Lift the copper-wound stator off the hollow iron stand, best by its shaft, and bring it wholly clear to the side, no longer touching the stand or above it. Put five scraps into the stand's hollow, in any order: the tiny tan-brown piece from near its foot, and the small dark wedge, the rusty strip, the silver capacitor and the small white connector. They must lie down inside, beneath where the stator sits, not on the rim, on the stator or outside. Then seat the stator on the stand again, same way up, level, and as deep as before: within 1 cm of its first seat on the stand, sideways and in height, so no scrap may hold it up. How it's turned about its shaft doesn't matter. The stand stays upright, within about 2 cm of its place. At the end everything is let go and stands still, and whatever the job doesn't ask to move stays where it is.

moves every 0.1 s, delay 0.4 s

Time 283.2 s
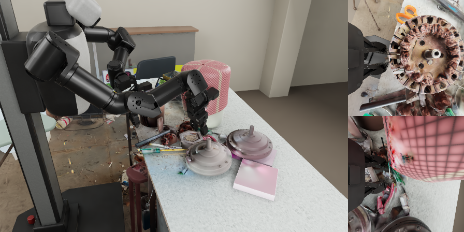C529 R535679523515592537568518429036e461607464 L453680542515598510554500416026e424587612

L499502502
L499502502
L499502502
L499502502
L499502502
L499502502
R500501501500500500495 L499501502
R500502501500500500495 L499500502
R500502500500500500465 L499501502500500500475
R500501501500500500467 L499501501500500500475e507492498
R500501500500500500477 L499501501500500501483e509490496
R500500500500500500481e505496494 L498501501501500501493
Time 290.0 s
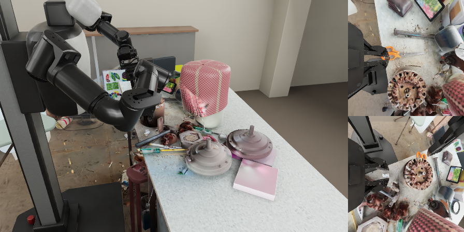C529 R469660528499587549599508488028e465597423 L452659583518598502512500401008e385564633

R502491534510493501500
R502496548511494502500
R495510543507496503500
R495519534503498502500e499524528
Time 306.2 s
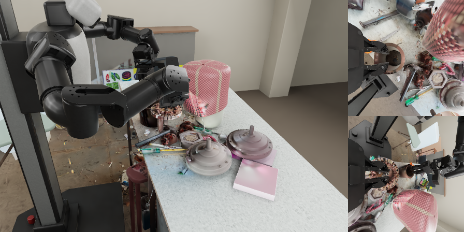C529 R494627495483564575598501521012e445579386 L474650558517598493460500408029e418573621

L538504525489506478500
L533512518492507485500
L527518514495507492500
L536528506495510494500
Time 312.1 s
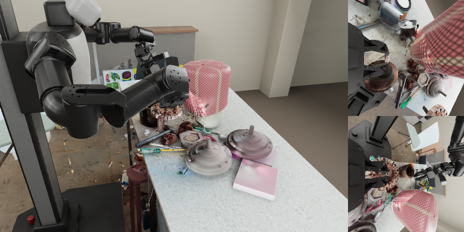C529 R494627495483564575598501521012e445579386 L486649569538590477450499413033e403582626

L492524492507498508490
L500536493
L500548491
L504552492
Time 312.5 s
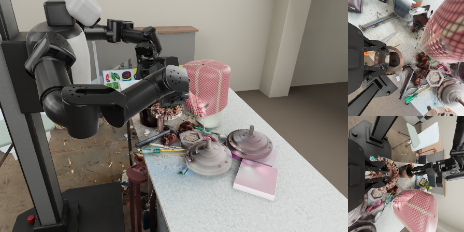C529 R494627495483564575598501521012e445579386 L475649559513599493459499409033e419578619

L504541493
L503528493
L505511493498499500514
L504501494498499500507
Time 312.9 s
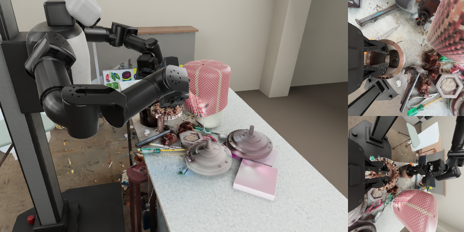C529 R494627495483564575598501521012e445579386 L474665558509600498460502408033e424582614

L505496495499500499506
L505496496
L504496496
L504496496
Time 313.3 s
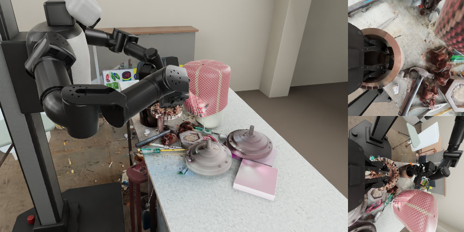C529 R494627495483564575598501521012e445579386 L474677557507600498460501408036e424589612

L504496496
L503497497
L501498498
L500499498
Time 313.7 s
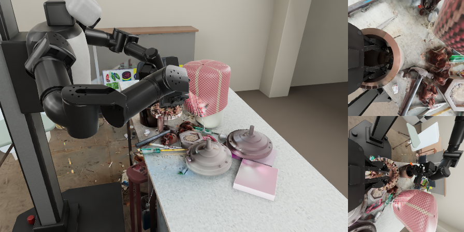C529 R494627495483564575598501521012e445579386 L474676557508600498460501408039e424589612

L500499498
L500499498
L500499498
L500499498
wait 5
L499489499
L499479499
L497460500
L495445501
L499446504
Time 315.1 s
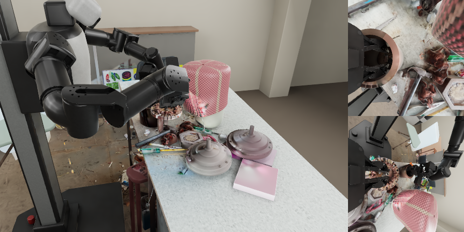C529 R494627495483564575598501521012e445579386 L475675557508600498460501408039e424588612

L503456510
L506473514501497495500
L509485514500494491500
L517494519498489485500e470498521
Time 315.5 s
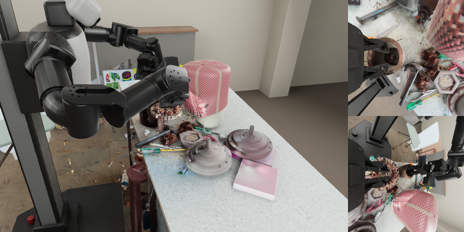C529 R494627495483564575598501521012e445579386 L473658555507600495460499408039e424581615

L526497523497486480500e461503523
L530499529496483477500
L530502529495483476500
L524507525497485480500
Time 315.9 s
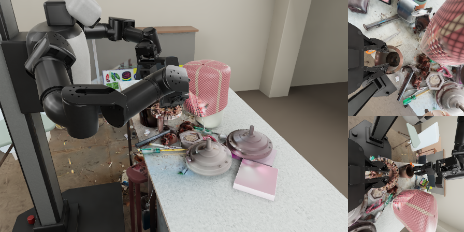C529 R494627495483564575598501521012e445579386 L477647558518598495466501406039e419575619

L517512519498488485500
L514517512502499491493
L513519512506508496493
L523530513512516496481
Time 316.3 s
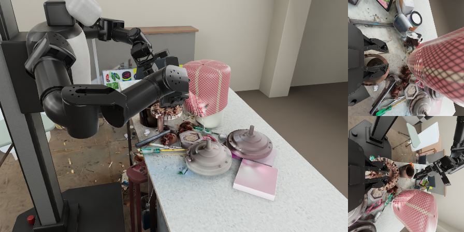C529 R494627495483564575598501521012e445579386 L491645568551586496489502401039e404578627

L532541514516521495484
L531549512516522496478e517521487
L530549512516522495485e515522487
L521539510512516497483
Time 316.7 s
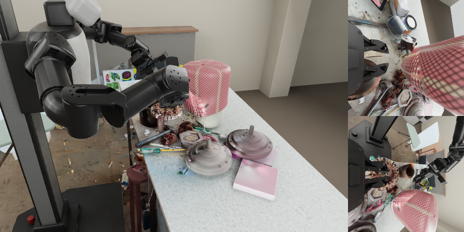C529 R494627495483564575598501521012e445579386 L500651572563578497486507401032e400581628

L513530508509510499491
L506516506505504499500
L500507505
L499503505
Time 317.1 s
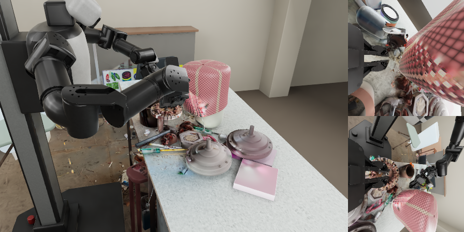C529 R494627495483564575598501521012e445579386 L513665575568573492460528413010e406587624

L499503505
L499503505
L499503505
L499502504
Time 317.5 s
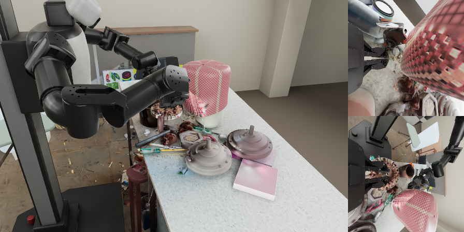C529 R494627495483564575598501521012e445579386 L516672576568572491453534418000e409589622

L499502503
L499501502
hold
hold
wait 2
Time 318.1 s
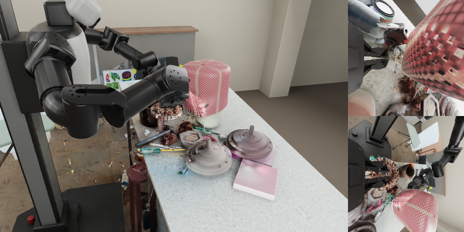C529 R494627495483564575598501521012e445579386 L516672576568572492453535419000e408589622

L501501500504503500500
L503503501508507499500
L508504499514513498500
L510506500519516497500
L511506499522518497500
L510508499523519497500
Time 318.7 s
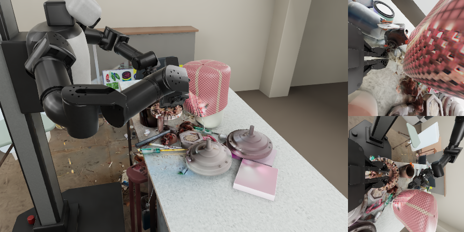C529 R494627495483564575598501521012e445579386 L516673578568573493451538422000e409589622

L511507500521518497500
L510507501520516498500
L512505502516513497500
L513504501512510497500e507503494
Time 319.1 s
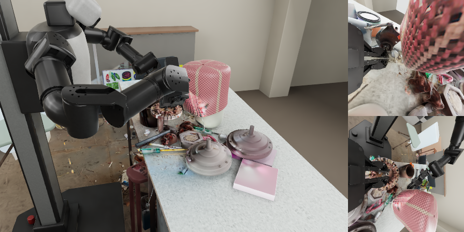C529 R494627495483564575598501521012e445579386 L520675579571570497439560449000e414588619

L515504503510509497500e506504494
L516504502510509497500
L515503503508507497500
L514502502505505498500
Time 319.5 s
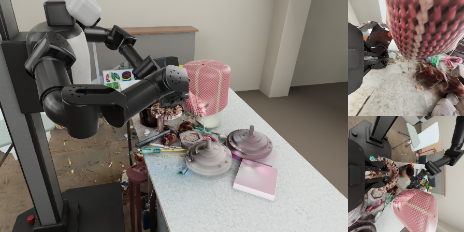C529 R494627495483564575598501521012e445579386 L525677580574567500434573480000e419586616

L508502501503503499500
L504502500
L501503498
L500504498
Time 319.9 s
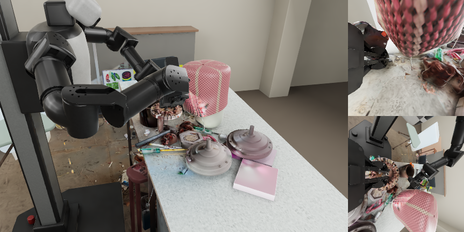C529 R494627495483564575598501521012e445579386 L531678581577564500436577496000e422587614

L499504498
L498504498
L498504498
L498504498
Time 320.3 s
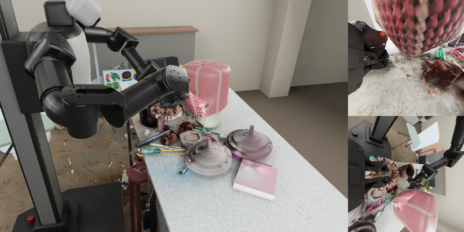C529 R494627495483564575598501521012e445579386 L533679582578563500437578499000e423587613

L498503498
L498503498
L498503498
L498503498
L498503498
L498503498
L498503499
L497503499
L497503499
L492503497499500504500
L486503495499501507500
L482503494499501509500
L481503496500502508500
L480503496500504507500
L479503498500505506500
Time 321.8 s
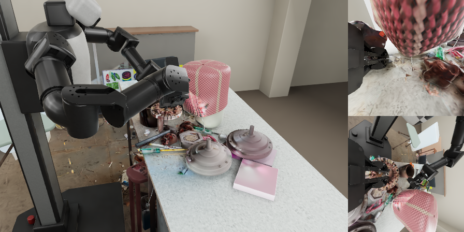C529 R494627495483564575598501521012e445579386 L532679581576565499435576499000e423587613

L479503499500506505500
L479503499500506505500
L479503499500505505500
L479503498501505504500
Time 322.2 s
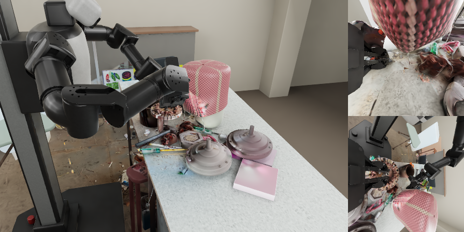C529 R494627495483564575598501521012e445579386 L525679578570572496428570502000e421583616

L480503498501505503500
L481503499500504503500e488500508
L488498501500502502500e490500506
L494493501
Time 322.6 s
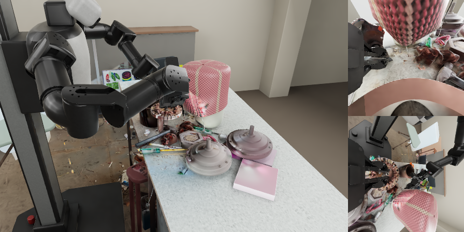C529 R494627495483564575598501521012e445579386 L518679577565575490425566508000e418580619

L503487501497496500514
L505487503495492500505
L505486505490484502505
L504485506485478503500
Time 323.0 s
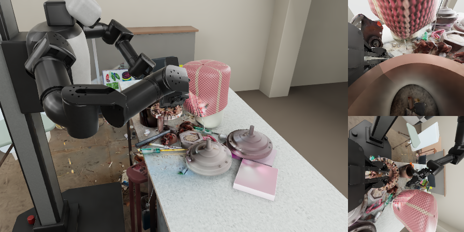C529 R494627495483564575598501521012e445579386 L511680576561578487423562512000e414579622

L507481506484476502500
L507481507484475503500
L507480507483475503506
L508479509483474502506e494512500
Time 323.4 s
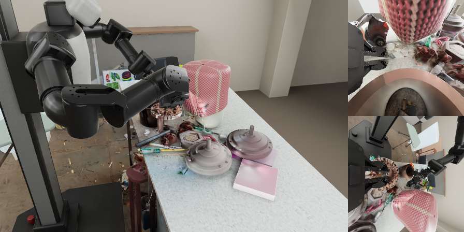C529 R494627495483564575598501521012e445579386 L511677577559580489419559491003e413579622

L507481510484473503506e494514499
L506483507483474503500
L507488502485473500506
L505494501489471498505
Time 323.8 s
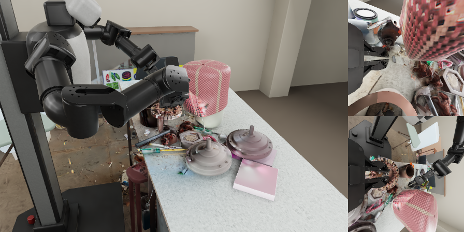C529 R494627495483564575598501521012e445579386 L511672579557582490426545450005e412582623

L501501495489471499509
L501503494489471499507
L501504495490470498510e495532486
L500504494490471498507e494533484
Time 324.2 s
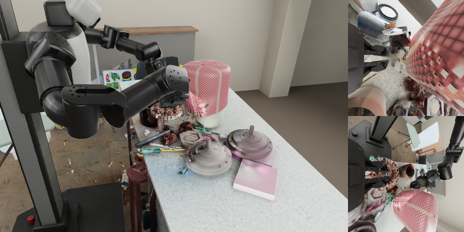C529 R494627495483564575598501521012e445579386 L511668581557582495452528417011e410588621

L499505492489472499509
L499504494489472499507
L500503495492479499506
L500502496495486499500
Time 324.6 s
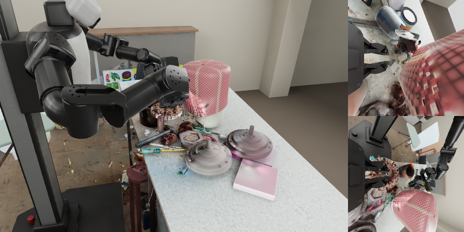C529 R494627495483564575598501521012e445579386 L510670578557582507492515401021e409599617

L502499499498493499500
L502498500
L502496503
L502496503
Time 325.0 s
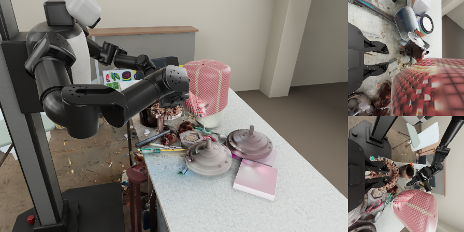C529 R494627495483564575598501521012e445579386 L509673576554583516525502403030e407608611

L502496503
L502497503
L502498502
L501499501
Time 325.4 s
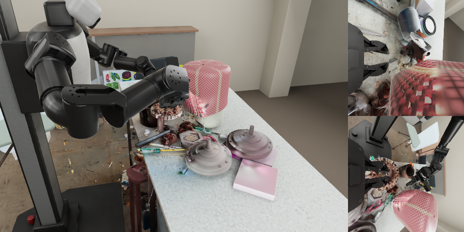C529 R494627495483564575598501521012e445579386 L509673575553583516529500404030e407609610

hold
hold
L506506500499498499500
L512512500498496498500
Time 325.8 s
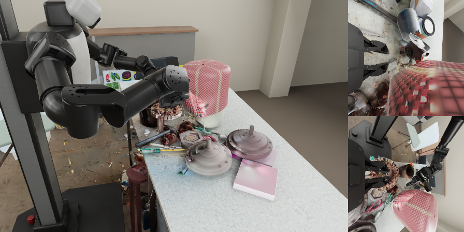C529 R494627495483564575598501521012e445579386 L510672575554583517529500404030e407609610

L514517497497496498500
L513519496497496499500
L508516497498498500500
L504512498
L502506499500500500470
L501503498500500500470
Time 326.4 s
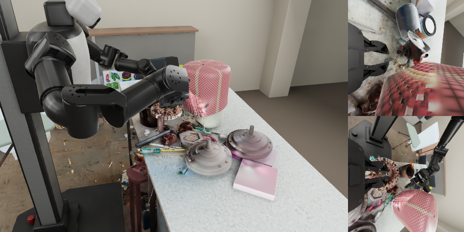C529 R494627495483564575598501521012e445579386 L515676576555581518534497406030e408611608

L499502496500500500478
L499502497500500500487
L499502497499501501487
L499502497499501501487
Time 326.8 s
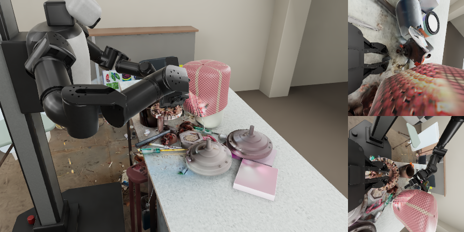C529 R494627495483564575598501521012e445579386 L517680576555581518535496407018e410612606

L499501498
L499501498
L499501498
L499501498
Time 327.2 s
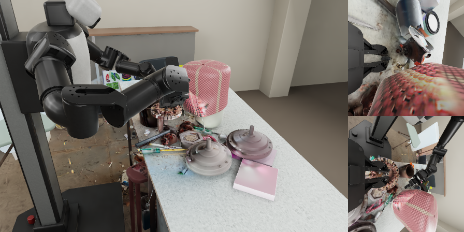C529 R494627495483564575598501521012e445579386 L517680576555581517535496406014e410612605

L499501499
L499501499
L499501499
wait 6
L493493497
L488484496
L482467499
L478453501502500498490
L472444501503501498490
L469440502503501499490
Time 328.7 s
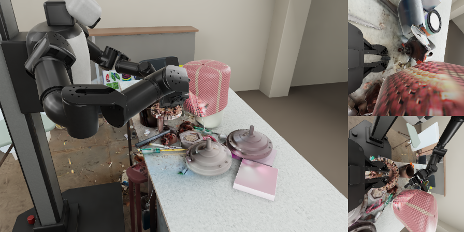C529 R494627495483564575598501521012e445579386 L514679574554583516534496406014e409612606

L470447500503501499490
L472456497503501498490
L469471489500505507490
L467480484497509516490
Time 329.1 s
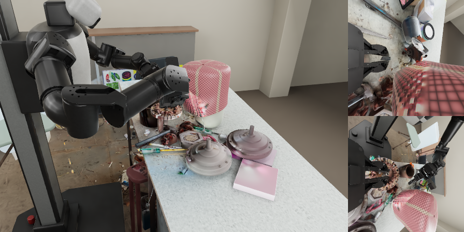C529 R494627495483564575598501521012e445579386 L503662572553583517534498406014e403609612

L468485481496511519490e525446519
L464491480497512521490
L474501486499509517490
L487507491499507512490e518483497
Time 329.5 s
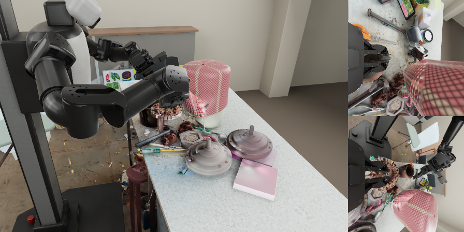C529 R494627495483564575598501521012e445579386 L490650568549586515529500404014e401604617

L496522495500503506490
L502535499
L504548500
L507553502e504511493
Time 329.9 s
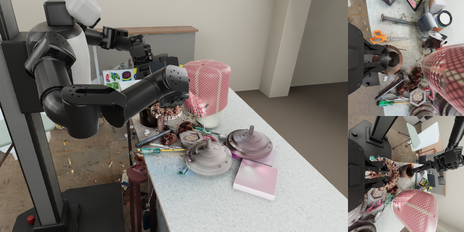C529 R494627495483564575598501521012e445579386 L474648558521598502512499401014e410588621

L507542503e506506494
L506530504
L507513503501500499514
L504504503501500499507
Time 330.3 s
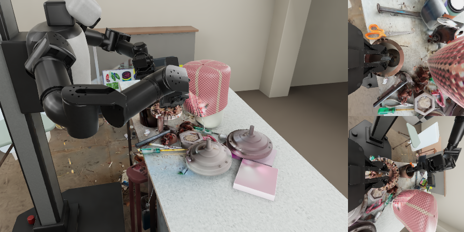C529 R494627495483564575598501521012e445579386 L475663556518598501510499400014e412591619

L504498503501499499505
L504497502
L504498502
L504498502
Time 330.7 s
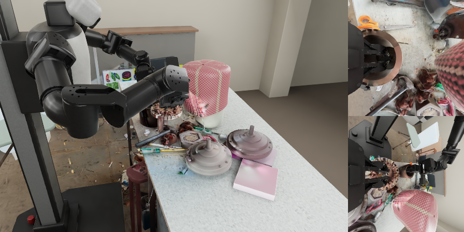C529 R494627495483564575598501521012e445579386 L476674557517599502510500400018e414593617

L503498502
L502498501
L502498501
hold
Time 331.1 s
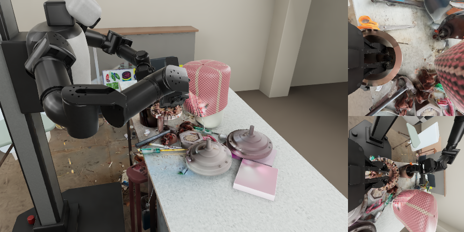C529 R494627495483564575598501521012e445579386 L476674557517599502510501401021e414593617

hold
hold
hold
L498490500
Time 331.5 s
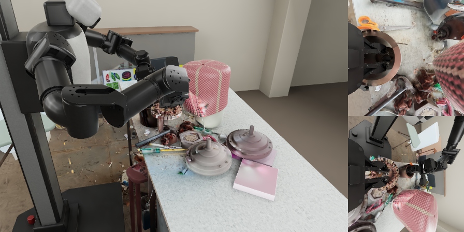C529 R494627495483564575598501521012e445579386 L477674557517598503510501401021e414593617

L496480500
L495461499
L492447499
L493446493
L493453488e504474506
L492471472499506499500e515480497
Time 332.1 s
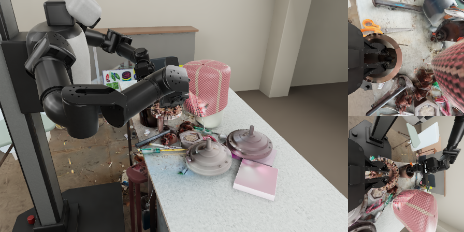C529 R494627495483564575598501521012e445579386 L475668557517599503511501401021e413590618

L492485462500510499500
L488499446500511501500
L488503438500511500500
L489514447500510499505e531501473
